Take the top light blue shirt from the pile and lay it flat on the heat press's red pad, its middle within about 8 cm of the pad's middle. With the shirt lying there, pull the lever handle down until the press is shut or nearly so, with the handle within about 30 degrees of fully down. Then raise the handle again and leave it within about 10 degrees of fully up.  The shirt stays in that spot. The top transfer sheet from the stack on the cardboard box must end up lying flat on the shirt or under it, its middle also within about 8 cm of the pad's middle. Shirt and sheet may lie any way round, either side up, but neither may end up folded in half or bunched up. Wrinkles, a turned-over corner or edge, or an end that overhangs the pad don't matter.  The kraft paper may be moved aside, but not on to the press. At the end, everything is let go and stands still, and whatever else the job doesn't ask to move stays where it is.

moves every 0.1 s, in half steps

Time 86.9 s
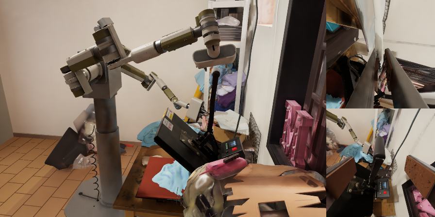C519 R557544518522543588597478486075 L580649637577516439527404509008

L496472502489498507492
L498472504487496507492
L496476502489496507492
L496476502491496507492
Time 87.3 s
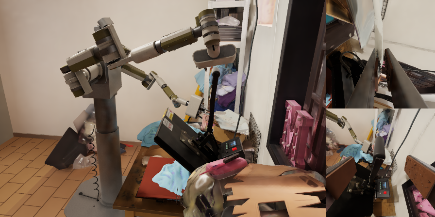C519 R557544518522543588597478486075 L580643638578515439532407518008

L496474502489496507492
L496472502487496507492
L494472502487498507492
L494476502489498507492
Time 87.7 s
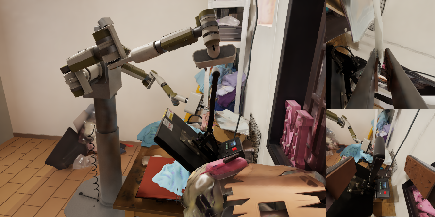C519 R557544518522543588597478486075 L578637638579513440536411528008

L497476506491496507492
L494474504489496507492
L496474504487496507492
L494472504487496507492
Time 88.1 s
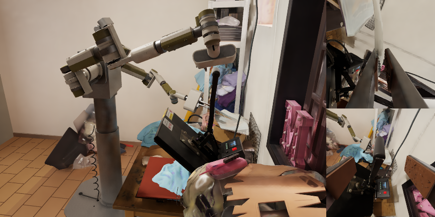C519 R557544518522543588597478486075 L578632639580512441540416537008

L494476502489498507492
L496478502489498507492
L494474504489496507492
L494474504489496507492
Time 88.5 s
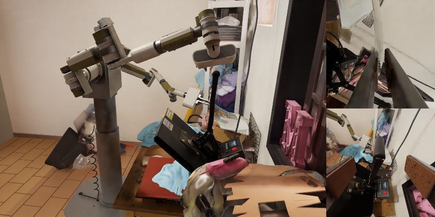C519 R557544518522543588597478486075 L576627640581511442543422545008

L494474504487496507492
L494478504489496507492
L494478502491498507492
L494472504489498507492
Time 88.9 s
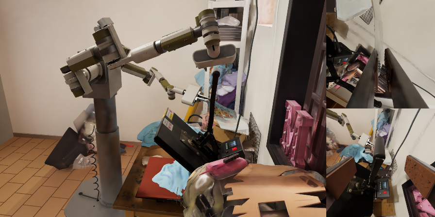C519 R557544518522543588597478486075 L575621641581511443546429553008

L494472504487496507492
L494474504487496507492
L494478502490498505492
L494476504491496507492
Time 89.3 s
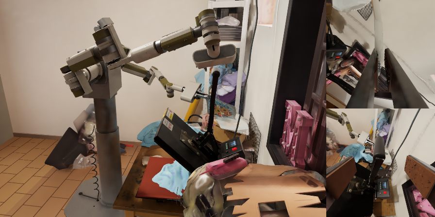C519 R557544518522543588597478486075 L574616642583510444548437560008

L494472504487496507492
L492470503487496507492
L494472504489496507492
L494478502489498507492
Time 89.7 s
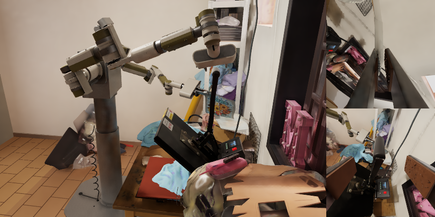C519 R557544518522543588597478486075 L573610642584509446550445568008

L494478504489498507492
L494474504489496507492
L494470504487496507492
L492472505487496507492
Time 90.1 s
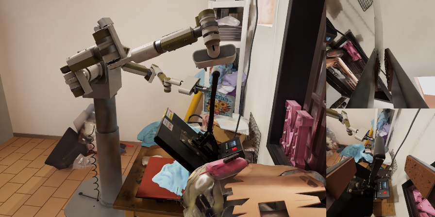C519 R557544518522543588597478486075 L571605644585509447550455574008

L494478504489496507492
L494478504489498507492
L493476507487496507492
L491474509485494509492
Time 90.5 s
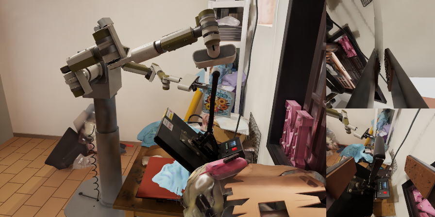C519 R557544518522543588597478486075 L570600645586509449550466579008

L491476507485496509492
L491478509481498510492
L489480513475496512492
L491484511483498509492
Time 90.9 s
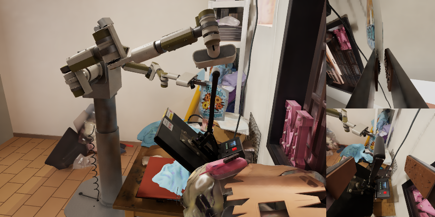C519 R557544518522543588597478486075 L568596647586508450550483585008

L491488509481500510492
L491490513471500514492
L489494517467502515492
L490496519469502515492
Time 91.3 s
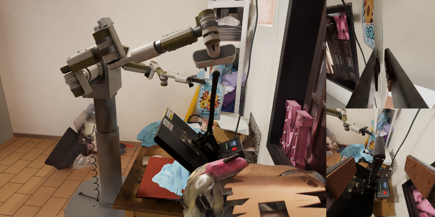C519 R557544518522543588597478486075 L566593650585506448552507585008

L490500519469500515492
L490500519469500515492
L488504519469502515492
L488506519469500515492
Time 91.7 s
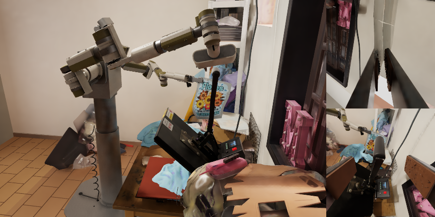C519 R557544518522543588597478486075 L563593653584502446550533580008

L488510519469500517492
L485510515467502517492
L483510515469502515492
L483512515469502515492
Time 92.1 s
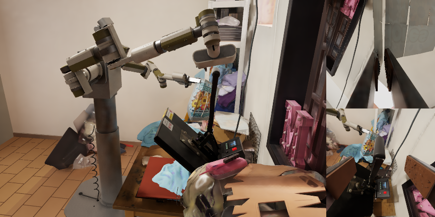C519 R557544518522543588597478486075 L560595656583499445546558568008

L481516514473504514492
L479518512477506514492
L485514509483506511492
L485514507485506509492
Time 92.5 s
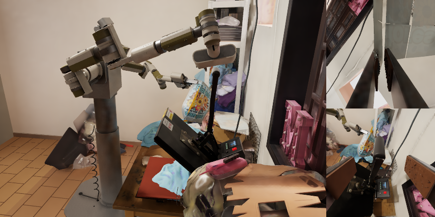C519 R557544518522543588597478486075 L555598658581497441542573555008

L481516508483508511492
L481518508483508513492
L481518508485508511492
L480518506485508511492
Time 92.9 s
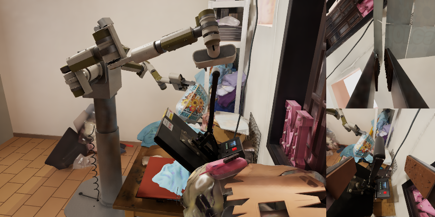C519 R557544518522543588597478486075 L551601659577497436538583541008

L482518505483506511492
L486514503489504507492
L486516503491504507492
L482516502485506509492
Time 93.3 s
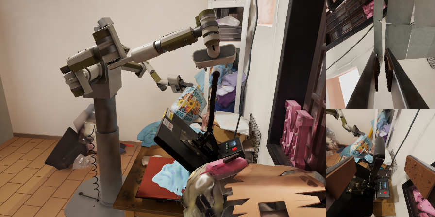C519 R557544518522543588597478486075 L547604659574495433534589530008

L480518504485508511492
L484514503489506509492
L486514503489504507492
L482518502487506509492
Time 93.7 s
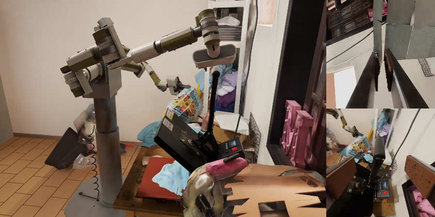C519 R557544518522543588597478486075 L543608659571493430528594519008

L482518504487506509492
L486514503489506509492
L486514501491506507492
L486512503491504507492
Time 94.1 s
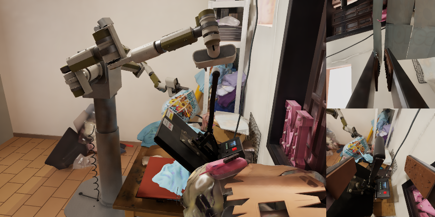C519 R557544518522543588597478486075 L540611660569491428523597510008

L488510501491504507492
L490510501490504505492
L490510503492504505492
L492508501494504504492
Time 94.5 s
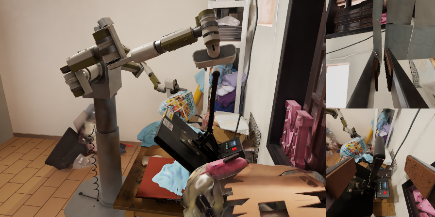C519 R557544518522543588597478486075 L537613660567489426519598503008

L494506501496502504492
L494506501496502504492
L494506501494502504492
L494506501494502502492
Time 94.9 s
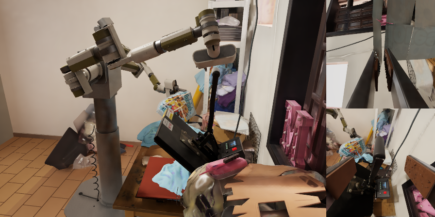C519 R557544518522543588597478486075 L536614660566489426516599499008

L494506501496502502492
L494504501496502502492
L496504500
L496504502496502502492
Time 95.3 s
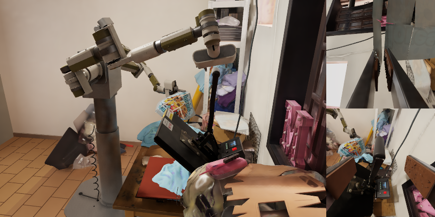C519 R557544518522543588597478486075 L535615660565487425514599496008

L496504502
L496504500498500502492
L496502500
L496502500496502502492
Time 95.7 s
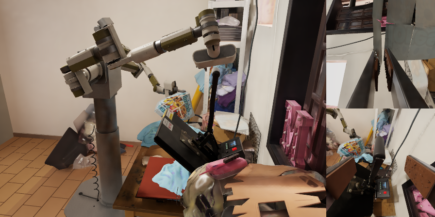C519 R557544518522543588597478486075 L534615660565487425513599494008

L498504500
L498504500498502502492
L496502500
L496502500496500500492
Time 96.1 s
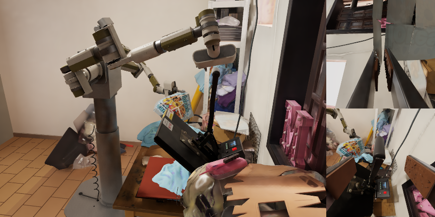C519 R557544518522543588597478486075 L534616661564486425511599492008

L496504500496500502492
L498504500
hold
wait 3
L491506491500502500492
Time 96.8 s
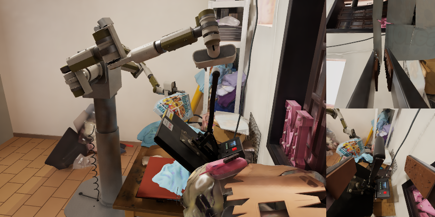C519 R557544518522543588597478486075 L533617660564486425510599491008

L485510483500504500492
L482512479
L482510479500504502492
L485510483
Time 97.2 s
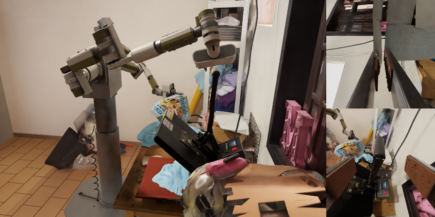C519 R557544518522543588597478486075 L530619657562487423509599491008

L487508483502502500492
L484510481
L482512479500504502492
L482512479
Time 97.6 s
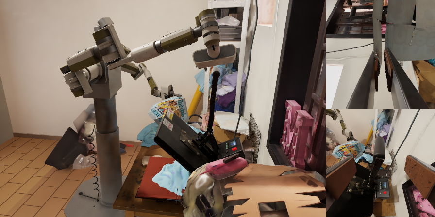C519 R557544518522543588597478486075 L526621653561488422509599491008

L482510481502504500492
L482512479
L484510479500504500492
L484510481
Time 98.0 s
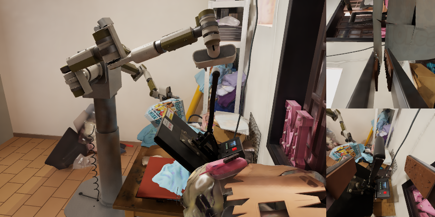C519 R557544518522543588597478486075 L523623648559488420508599492008

L485510483502502502492
L482510481
L482510479500504500492
L482512479
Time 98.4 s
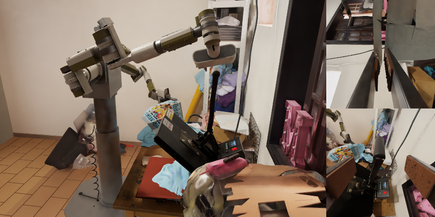C519 R557544518522543588597478486075 L519626644557489418508599492008

L482510479500504500492
L482512479
L482512479502504502492
L484510481
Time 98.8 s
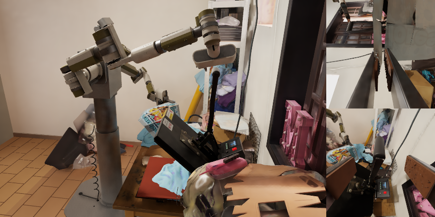C519 R557544518522543588597478486075 L516628640555491417507600493008

L487508483
L484510481500504500492
L480510480
L482510479502504500492
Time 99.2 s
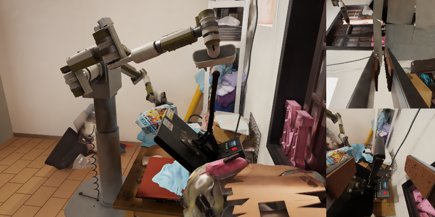C519 R557544518522543588597478486075 L512630636553491416506600493008

L482512477
L484510479502502502492
L482510479
L485508483500504500492
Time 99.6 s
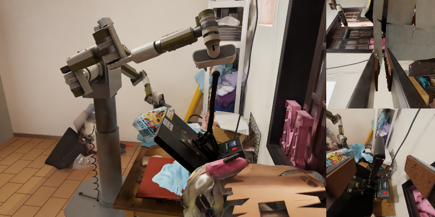C519 R557544518522543588597478486075 L508633632551492415505600495008

L484508481
L488510479500502502492
L484510475500504502492
L484508475502504500492
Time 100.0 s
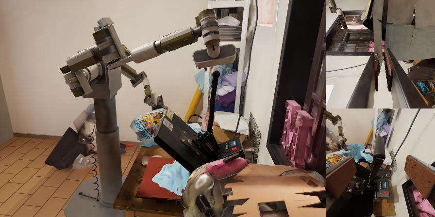C519 R557544518522543588597478486075 L505634627549493413505600495008

L486508477
L486508477500504502492
L484510477
L488508479502504500492
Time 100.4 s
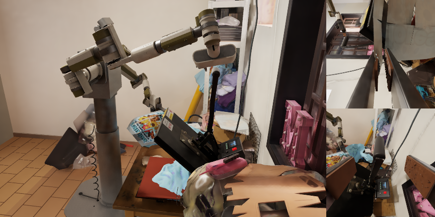C519 R557544518522543588597478486075 L502637623547494412504600496008

L488506477
L490506477
L488506475
L488506475500502502492
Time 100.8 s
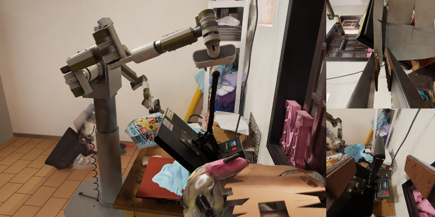C519 R557544518522543588597478486075 L500638618546495411504600496008

L488506473
L490506473500502500492
L488508473502504500492
L490506479
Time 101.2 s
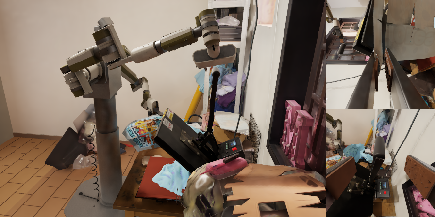C519 R557544518522543588597478486075 L498639612544496410504600497008

L494502478
L492504475
L492504473
L491504471500502502492
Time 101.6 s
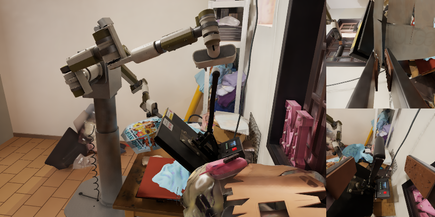C519 R557544518522543588597478486075 L496641607544496410503600497008

L491504471
L494502472
L494504472500502500492
L492504477
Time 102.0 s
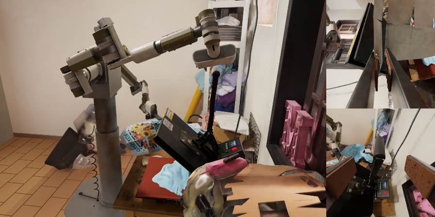C519 R557544518522543588597478486075 L495641601543496410503600497008

L494502476502502500492
L494502472
L494502472
L493502470
